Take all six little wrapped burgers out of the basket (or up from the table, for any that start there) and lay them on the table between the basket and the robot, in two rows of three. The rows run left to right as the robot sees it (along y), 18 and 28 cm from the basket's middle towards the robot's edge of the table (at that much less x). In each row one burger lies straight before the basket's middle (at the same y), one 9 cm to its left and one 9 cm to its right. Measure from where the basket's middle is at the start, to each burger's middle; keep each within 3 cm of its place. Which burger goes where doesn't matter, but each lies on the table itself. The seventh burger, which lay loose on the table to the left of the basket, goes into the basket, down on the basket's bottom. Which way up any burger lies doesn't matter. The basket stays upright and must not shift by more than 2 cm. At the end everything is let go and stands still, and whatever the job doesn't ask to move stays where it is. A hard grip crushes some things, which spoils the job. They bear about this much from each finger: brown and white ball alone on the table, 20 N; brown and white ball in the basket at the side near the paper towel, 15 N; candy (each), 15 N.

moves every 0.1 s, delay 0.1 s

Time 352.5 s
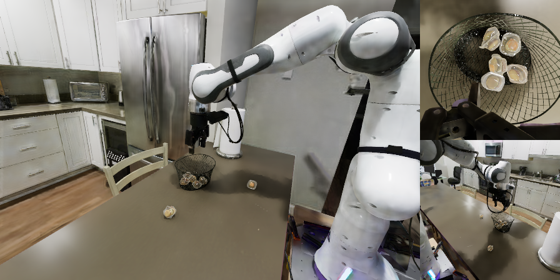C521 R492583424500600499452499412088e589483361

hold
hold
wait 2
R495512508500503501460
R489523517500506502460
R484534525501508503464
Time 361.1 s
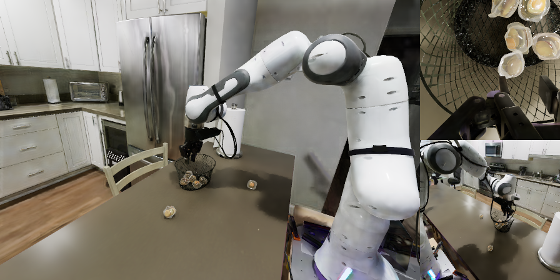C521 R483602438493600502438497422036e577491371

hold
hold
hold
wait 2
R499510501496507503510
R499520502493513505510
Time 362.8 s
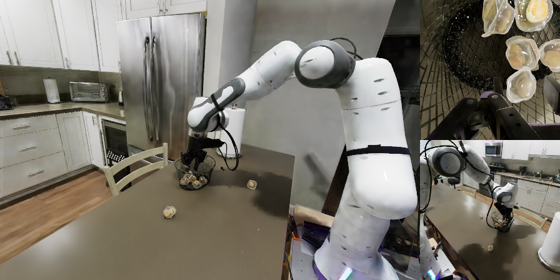C521 R485614437488599493425487436047e575493375

R488513503500501503500
R488513503500501503500
R488512503500501504500
R488511503500501504500
R489511503500501503500
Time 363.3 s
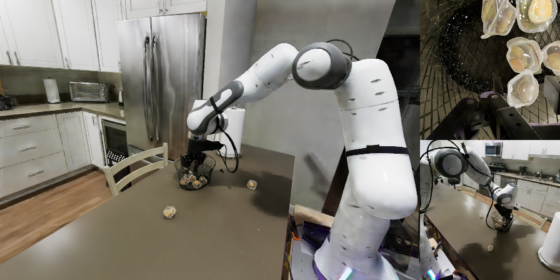C521 R485617437488599494425487436047e574494375

R490511503500501503500
R490511503500501503500
R489512503500501503500
R489512503500501503500
R489512502500501503500
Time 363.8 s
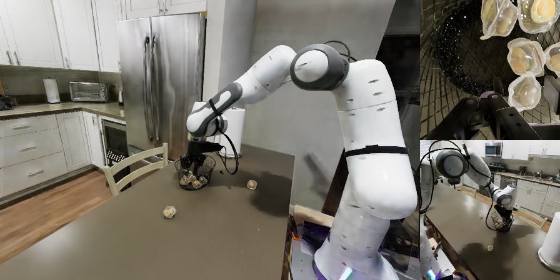C521 R484619437488599494424487436047e573495376

R489512503500501503500
R489510503500501503500
R489508503500501503500
R489507503500501503500
R489506503500501504500
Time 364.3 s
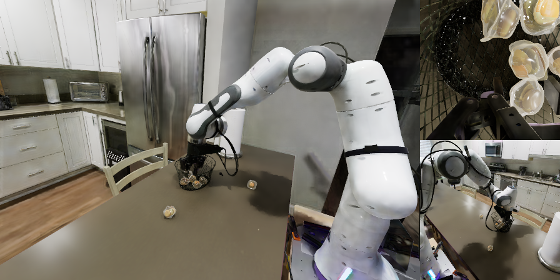C521 R484621437488599494424486436047e572496377

R490505503
R493504503
R496502502
R497500502
R498499501
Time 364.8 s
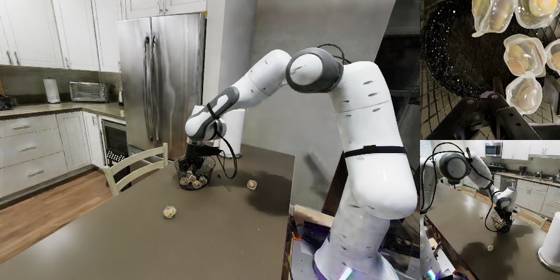C521 R482623437485599494424484437047e571497377

R500498501
hold
hold
hold
R501499500500500499484
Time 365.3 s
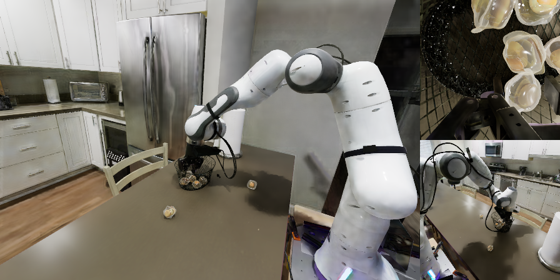C521 R481622438484599494424484437047e571497378

R501499500500500499484
R501499500500500499487
hold
R502500499
R502500499
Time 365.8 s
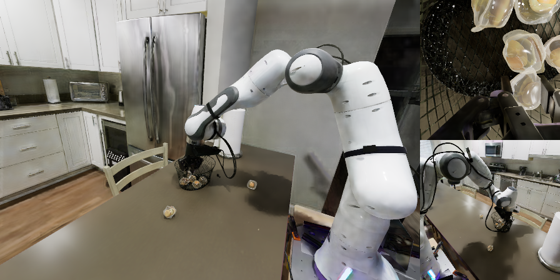C521 R481622438484599494424484436031e571497378

R503479500
R504458500
R510438503
R517426504
R517444503
R515466500
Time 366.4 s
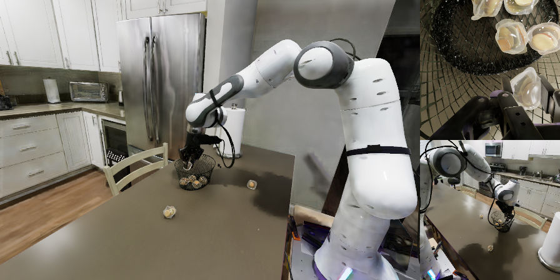C521 R481607439484598493425483436031e575493375

R511488498
R508501497
R508505497
R507504498
R505502498
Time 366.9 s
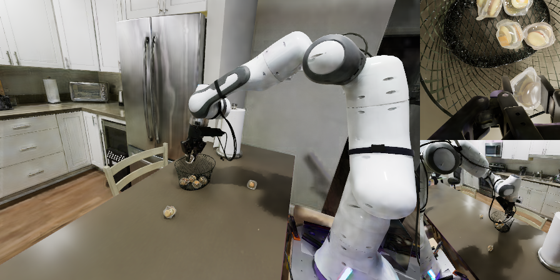C521 R483601439484599493425484436031e579491373

R503500499
R501498499
R501498499
R500497499
R500498499
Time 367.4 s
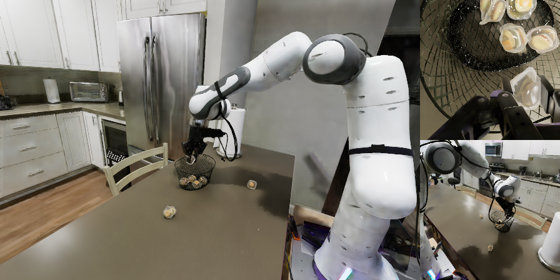C521 R485602439486599493424485437031e579490372

hold
hold
hold
hold
hold
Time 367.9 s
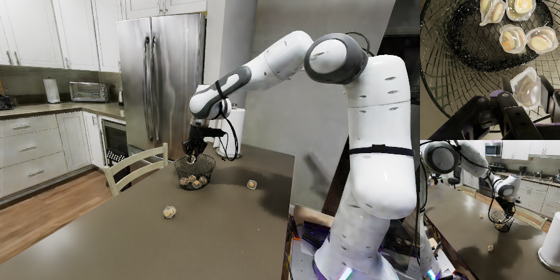C521 R485601439485599494424485437031e579490372

hold
hold
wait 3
R512495494500498500500
R524490486499496500500
R535485480499494500500
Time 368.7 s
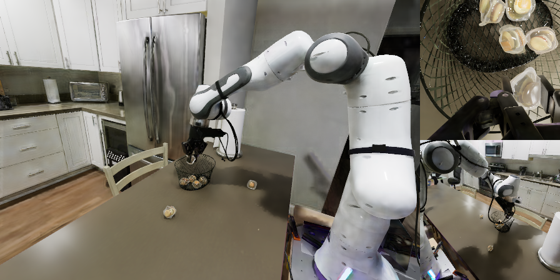C521 R485601438485599494424485436031e580489371

R533484481500494500500
R538483479499492500500
R541484477499491500500
R546485475499490500500
R539487479498491500500
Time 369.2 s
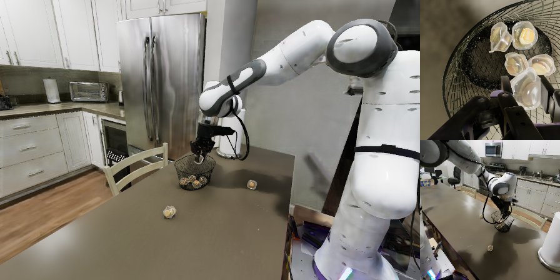C521 R496597432486599493428485432031e589484365

R541489477498490500500
R543490475498489500500
R546491473497488499500
R539492477497490500500
R539496477497490500500
